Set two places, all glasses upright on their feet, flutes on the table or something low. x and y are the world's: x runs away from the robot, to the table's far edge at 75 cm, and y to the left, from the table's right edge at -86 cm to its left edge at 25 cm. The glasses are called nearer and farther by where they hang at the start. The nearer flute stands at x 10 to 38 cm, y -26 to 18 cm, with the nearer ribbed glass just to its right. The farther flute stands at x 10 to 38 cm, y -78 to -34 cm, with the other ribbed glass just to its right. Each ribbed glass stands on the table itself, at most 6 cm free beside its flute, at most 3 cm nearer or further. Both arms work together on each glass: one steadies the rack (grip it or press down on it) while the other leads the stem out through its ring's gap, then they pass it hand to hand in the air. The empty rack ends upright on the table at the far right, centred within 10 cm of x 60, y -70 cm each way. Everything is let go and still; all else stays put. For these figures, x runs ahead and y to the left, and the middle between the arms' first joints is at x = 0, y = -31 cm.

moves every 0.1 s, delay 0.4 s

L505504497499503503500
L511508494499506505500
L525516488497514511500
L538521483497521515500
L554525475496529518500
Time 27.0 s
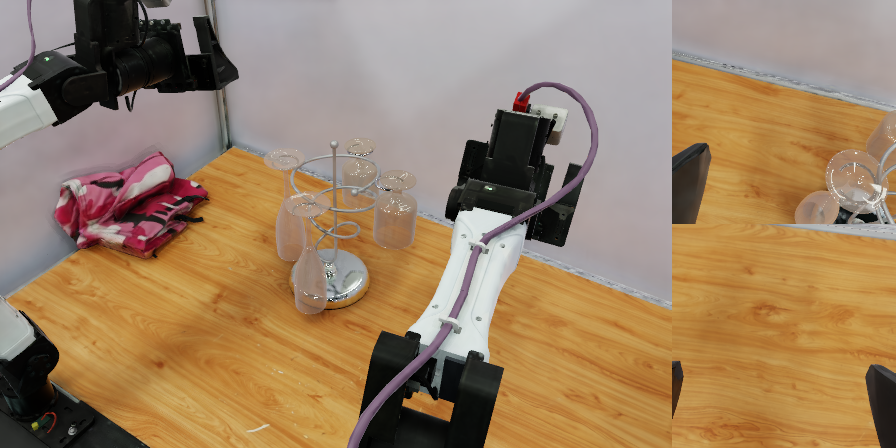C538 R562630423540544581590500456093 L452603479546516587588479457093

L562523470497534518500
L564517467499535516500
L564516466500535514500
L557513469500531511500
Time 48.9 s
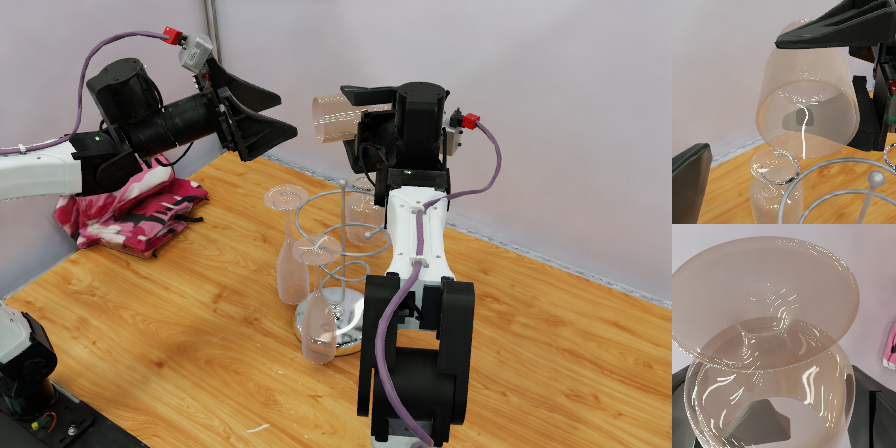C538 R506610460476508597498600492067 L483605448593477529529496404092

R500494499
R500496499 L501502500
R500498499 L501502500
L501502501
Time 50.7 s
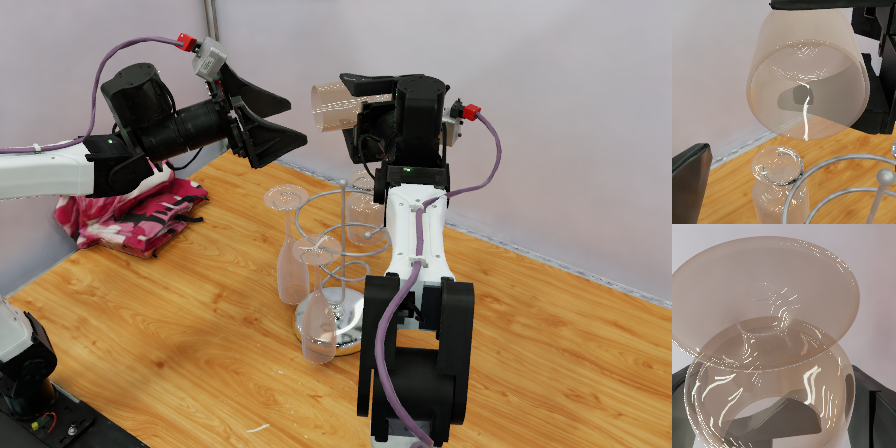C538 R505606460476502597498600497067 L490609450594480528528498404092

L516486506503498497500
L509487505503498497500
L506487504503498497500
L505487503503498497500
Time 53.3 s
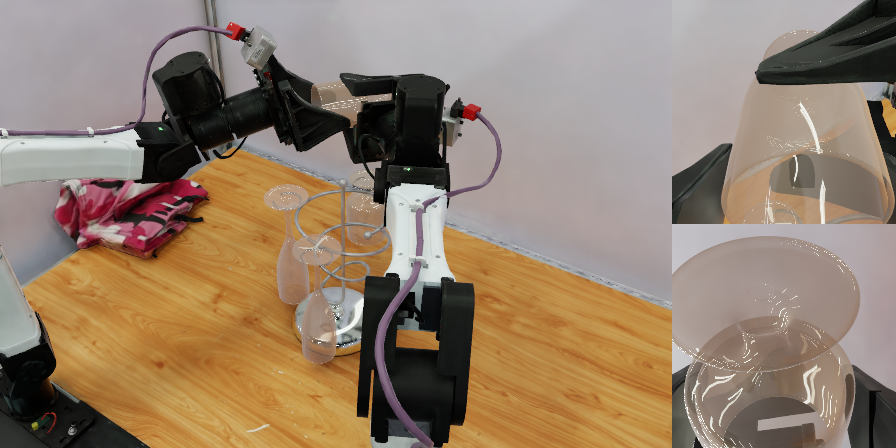C538 R505606460476502597498600497069 L502605453594477527528500404068

R512513468496501497500 L496496503500501500490
R518522471490508487500 L490506511497499505490
R523530479485514477500 L485515517494498510490
R520531491483518466500 L465523522490492517490
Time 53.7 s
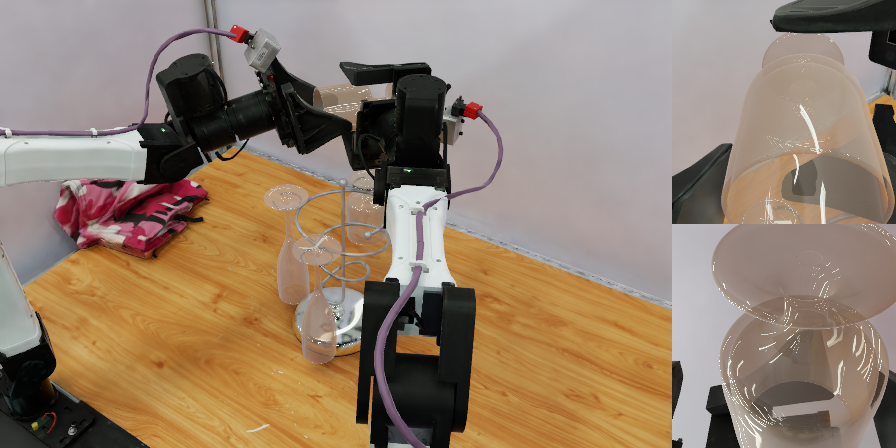C538 R505604456476501597498600499093 L503606453594478527528499404068

R519535500480522458500 L447524521487488522490
R510532501480520454500 L428516513487484523490
R505528498480518451500 L415505507489481523490
R506536494477516450500 L410504502491479523490
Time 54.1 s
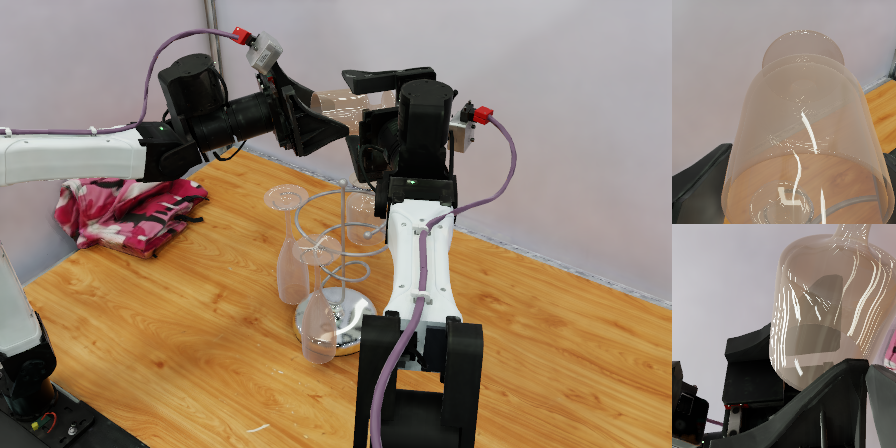C538 R509603446486507599511599495093 L500613458594489532532497405068

R509544490473515449500 L411512500491478525490
R508549485470512449500 L416526494488480527490
R508553482466510449500 L419537489485481530490
R506556480464507451500 L426544480482485531490
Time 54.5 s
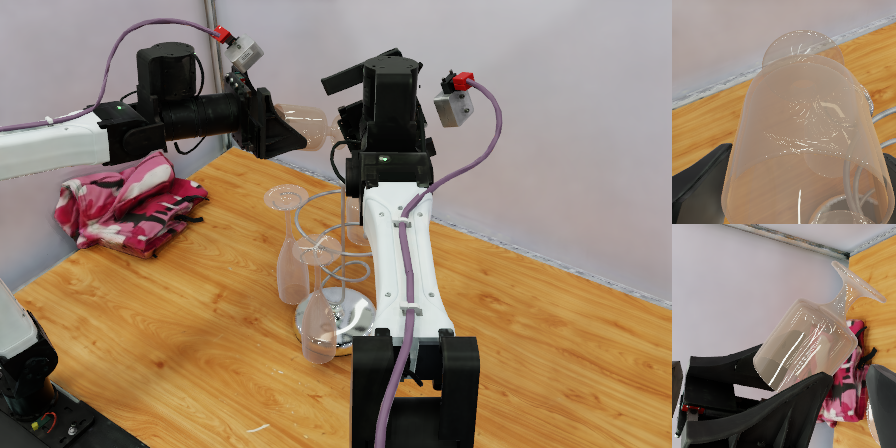C538 R506602443506517598548586482093 L479618463587515547548494412068

R505555478464506453500 L431546473480488530490
R502552478466504458500 L440548466478493529490
R500547479469503462500 L446549462477495527490
R499539485475502469500 L454551459476498526490
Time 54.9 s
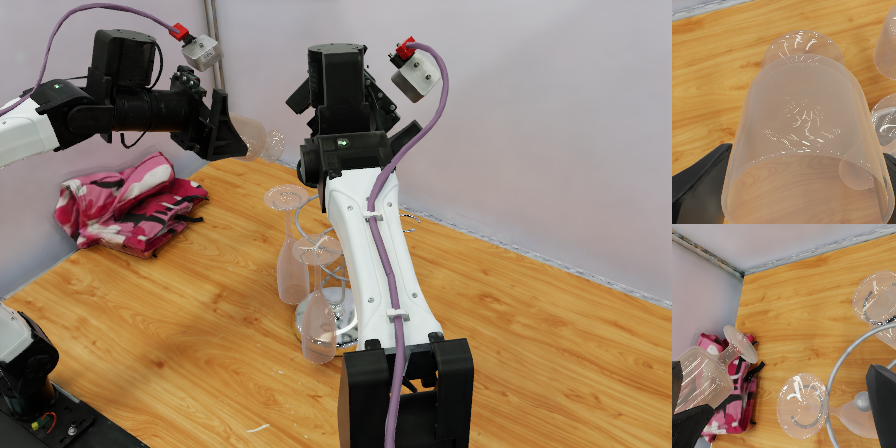C538 R503605437523528593576554465093 L457626461569542558565499424068

R498535489479502475500 L459552458475499526490
R501530495484502482500 L464556457474500527490
R501526499487502487500 L465563457472500529490
R503523502489502490500 L470566459474501528490
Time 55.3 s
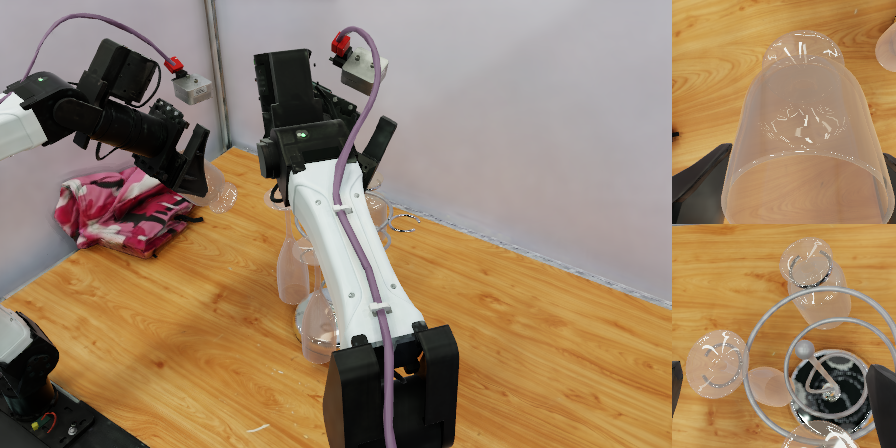C538 R499612431534538586588519457093 L443641453551570549569501427068

R503522503490502492500 L472566460476501526490
R503522503491501493500 L478556469482501519490
R503522503491501494500 L483548477488500513490
R502522504491501494500 L486536483492499509490
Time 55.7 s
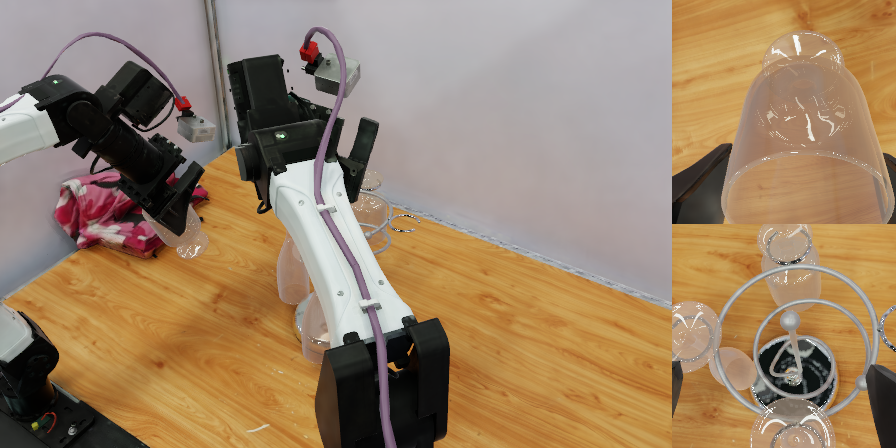C538 R498614429537540584590508456093 L435655444533589532567502426068

R502522504491501494500 L488528486494499507490
R502521503492501495500 L491518489495499505490
R502515502494501496500 L491514490495499505490
R502505499497501498500 L491511490495499505490
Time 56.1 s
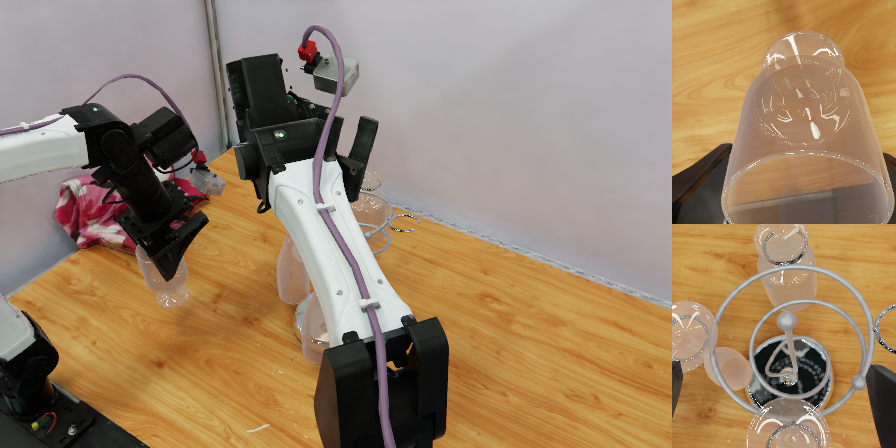C538 R498614429538540584590507456093 L431670438520596519565502424068

R502499499 L490510489495499505490
R501497500 L490510489495499505490
R501497501 L489510489495499505490
R500499501 L490508490496499505490
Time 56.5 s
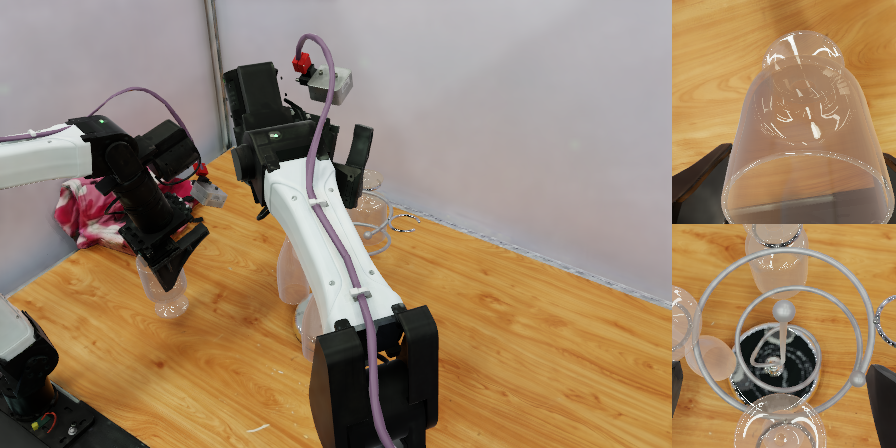C538 R498620429540545580590499456093 L431672437520596519565502424068

L492505492497499504490
L495502494497499503490
L496501496
L497501497
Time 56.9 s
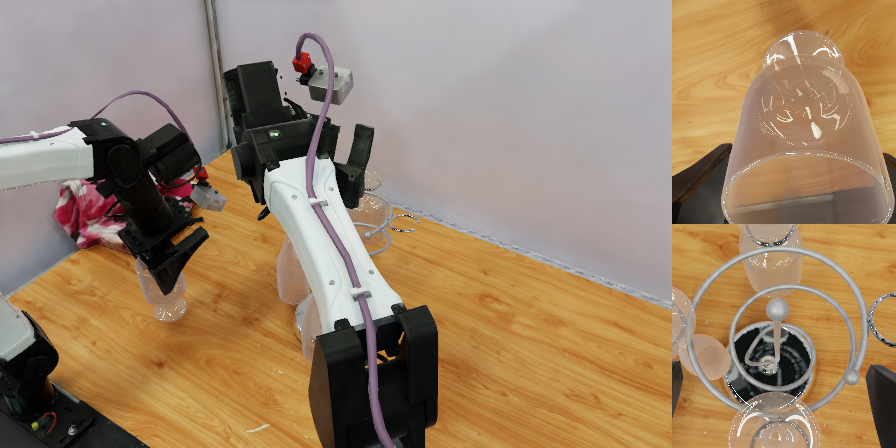C538 R498620429541544580589498455093 L430674436518597517565502424068

L498500499
hold
hold
hold
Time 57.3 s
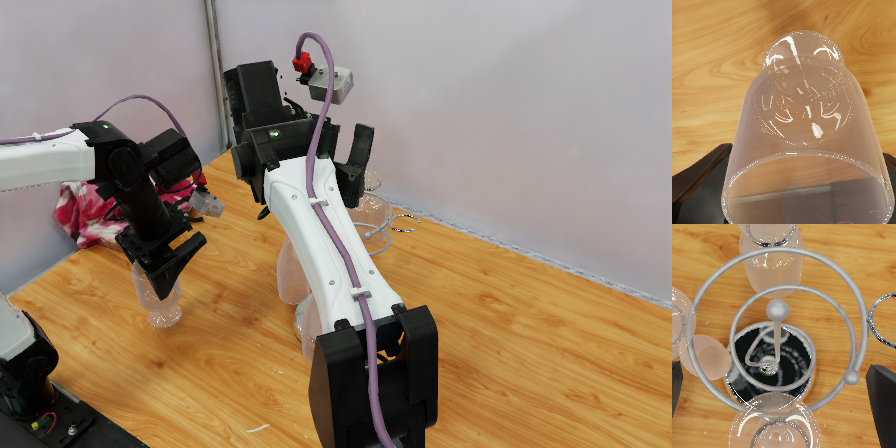C538 R498619429541544580589499455093 L429674435515598515566501425068

hold
R500501505502500501491 L502501502502500499490
R500503510504499502491 L503503503502500498490
R503511517505499502475 L504507504503500498490
R505522521504498501481 L505510505504500497490
R509532521502498501469 L505512505505500497490
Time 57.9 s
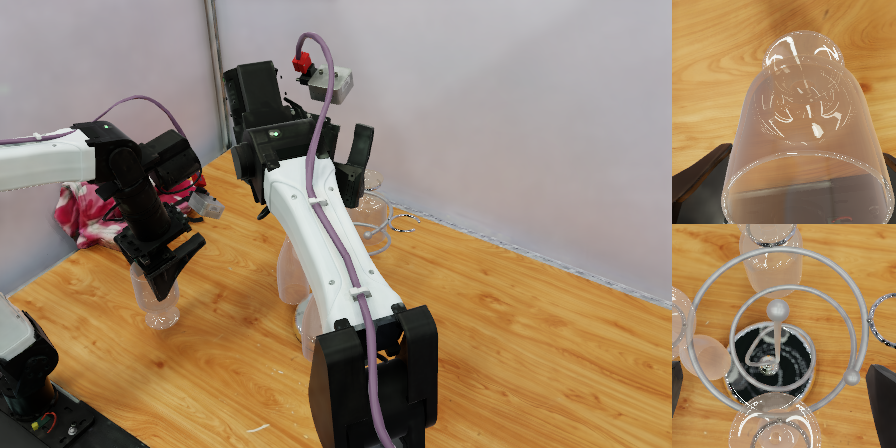C538 R498619429541544580589499455091 L428674434515598515566501425068

R510532521502498501481 L506513505505500496490
R509531520502497501478 L506511505505500496490
R507531519502497501490 L506509505505500495490
R506530515500497501493 L506506505505500495490
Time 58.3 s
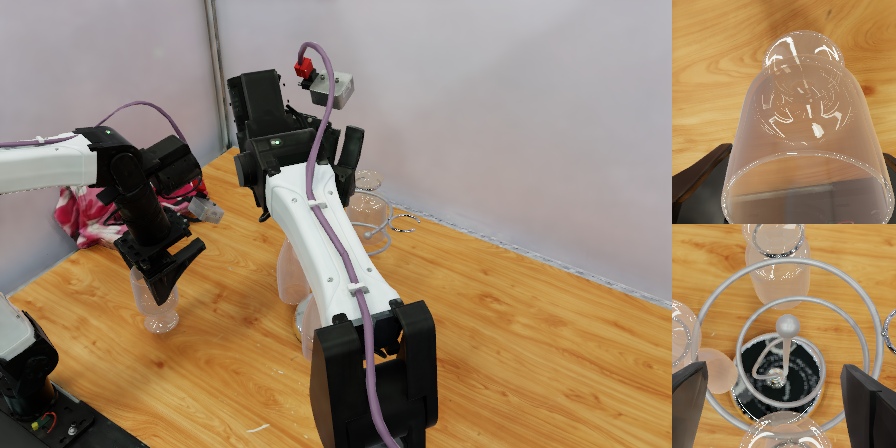C538 R500625434541542581589500454062 L428678434514598515566502425068

R505529512498497500500 L505504504505500496490
R503523508498497500500 L505501503505500496490
R501520504497497500500 L505499503504500497490
R500516502498497500500 L505497503504500496490
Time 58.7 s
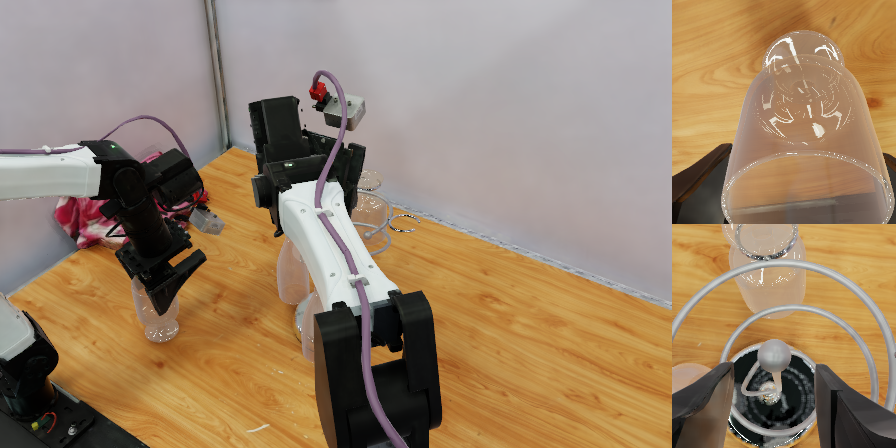C538 R503634438542542580589500453040 L427683434513598515566503425068

R499512501498497500500 L505497504504500497490
R500512501498498500500 L504497504504500497490
R500511500498498500500 L504497504503500497490
R500511500498498501500 L504497504503500496490
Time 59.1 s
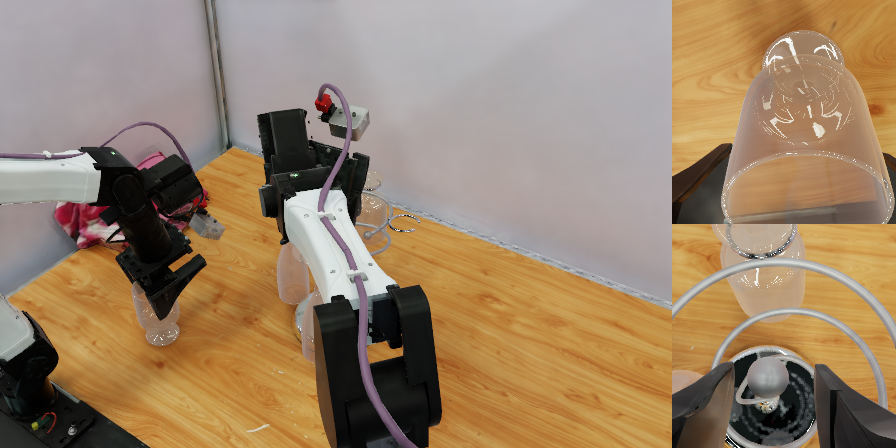C538 R504638440542542580589500454040 L427684434513598516566503425068

R500511500498498501500 L504497503503500497490
R500510500498498500500 L503498503502500498490
R500505500 L502499502
hold
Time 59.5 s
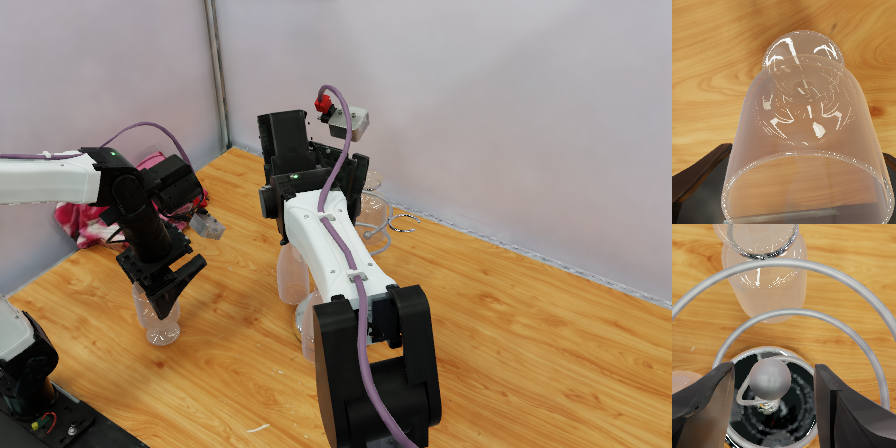C538 R504638440542542580589500454040 L428684434514597517566504425068

hold
hold
hold
hold
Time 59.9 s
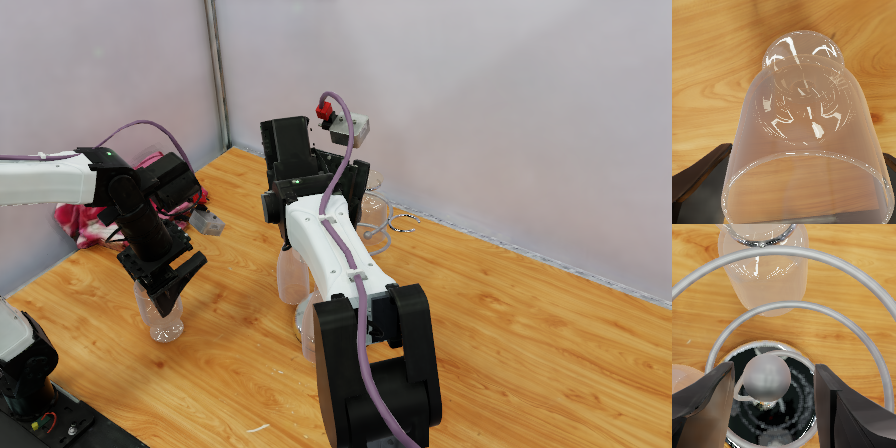C538 R504641440541544580589499455040 L428683435516597519566504425068

R501499499500500500461 L501501500
R501500500500500500460 L501503501500500499490
R501499500500500500474 L501505501
R500499499500500500495 L501507501
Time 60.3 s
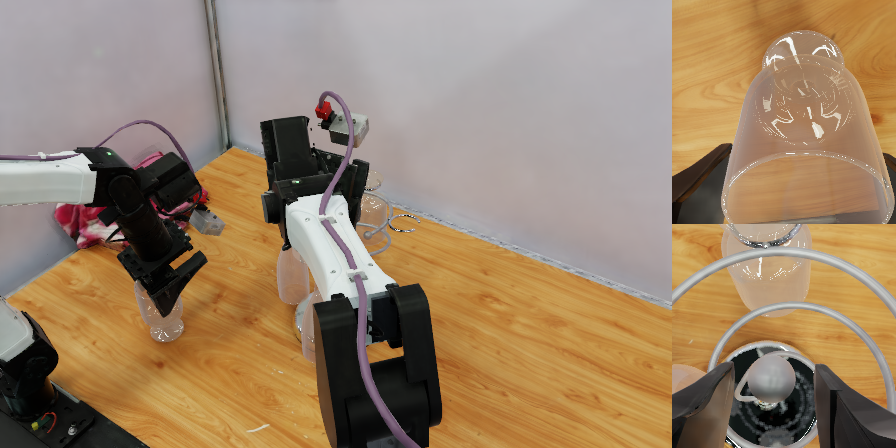C538 R504641440540544580590499456040 L428683435516597519566504425068

R501500499500500500495 L500507499
R500500499500500500495 L499507499
R500499500 L499506499
L498507498499500501490
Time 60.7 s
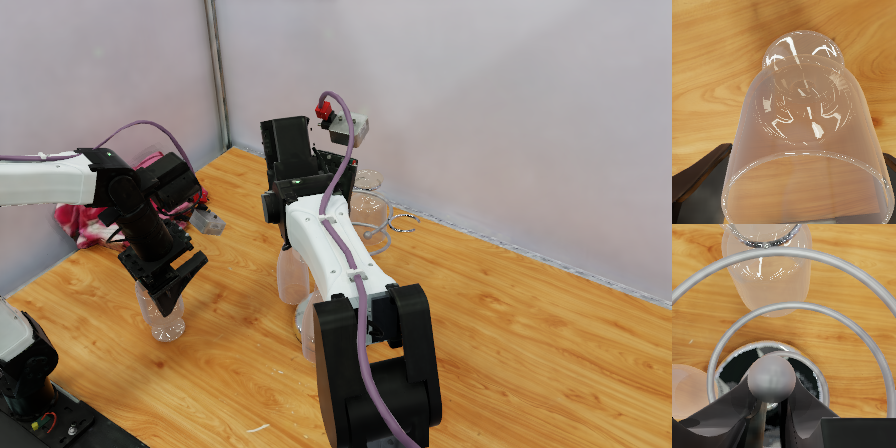C538 R504641440540544580590499456006 L429684435517597520566504425068

R501496501502501500495 L498506498499500501526
R501493502503501500495 L498506498499500501526
R501487503505501500495 L496504496498500502523
R502482503507501500495 L493501494497500503500
R502476502508501500495 L490491491496500504500
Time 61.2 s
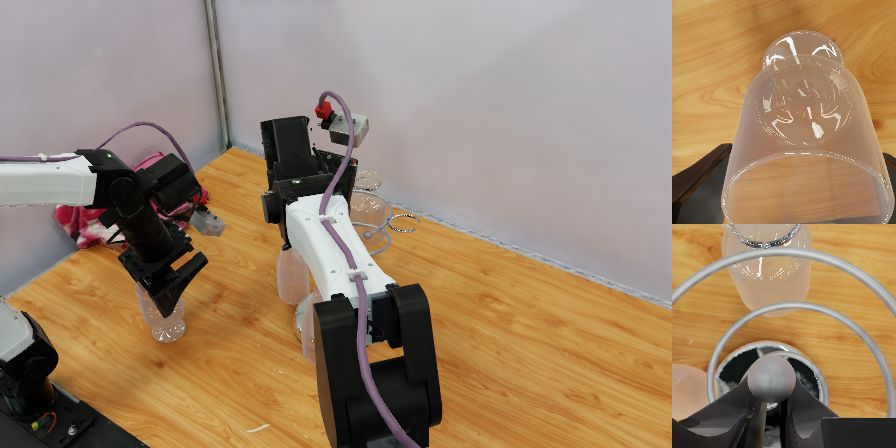C538 R504641440540544580590499456006 L429684435517596520566504425069

R502471501508502499495 L487481488495500505500
R503462501509501499495 L489468489496500504500
R503454500509501498495 L494455493499500500500
R501446501511500498495 L505453500502498492500
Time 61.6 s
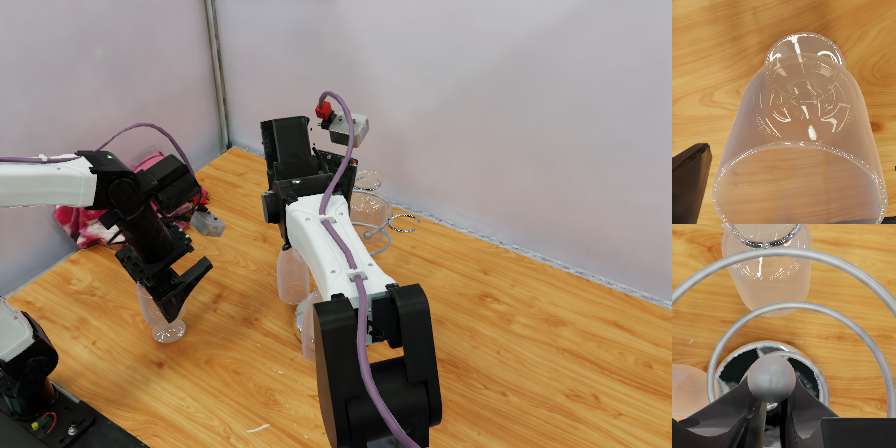C538 R504641440540544580590499456006 L428684435517597519566504425092

R500437502512499498495 L512456504504497487500
R498435505514495498495 L517464508505496481500
R497432508517492500495 L521469512505495477500
R495433510519488501495 L524471515505495472500
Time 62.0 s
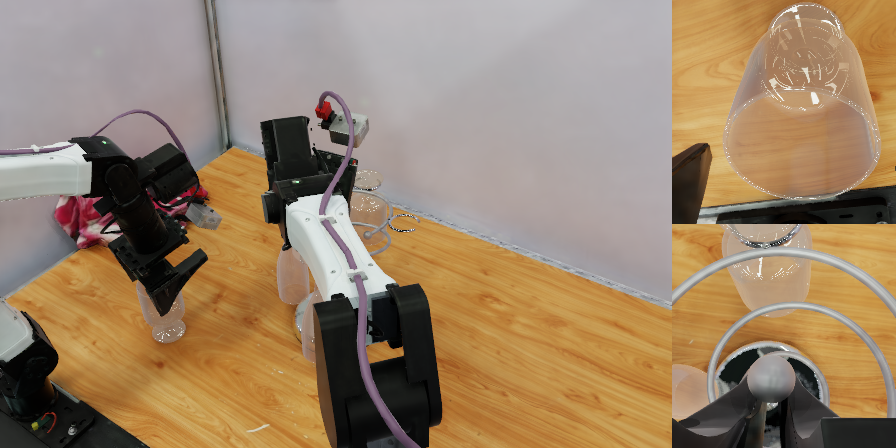C538 R504641440540544580590499456006 L428675434516597519566504425092

R493433510520484502495 L527470518506495470500
R492433508520480503495 L530472518506497468500
R490434505521478503495 L532475516505500468500
R489434502521477504495 L533477515505503468500
